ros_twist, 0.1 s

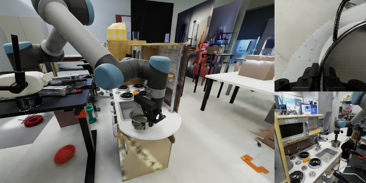R 649 -421 68, -4 8 -100, -47 88 9, 6. Camera 481 -802 405, 24 89 -39, 97 -26 0

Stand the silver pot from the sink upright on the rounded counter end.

twist: {linear: {x: 0.004, y: 0.000, z: -0.043}, angular: {x: 0.00, y: 0.00, z: 0.00}}
gripper: {position: 0.000}
